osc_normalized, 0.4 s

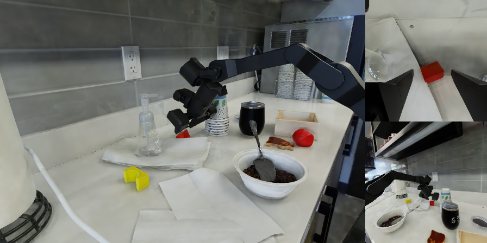R 598 117 53, 58 10 -81, 17 -99 0, 67. Camera 59 535 302, 76 -58 -31, -61 -79 -3

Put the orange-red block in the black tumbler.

[-0.002, -0.003, -0.118, 0.005, -0.009, -0.010, -0.58]
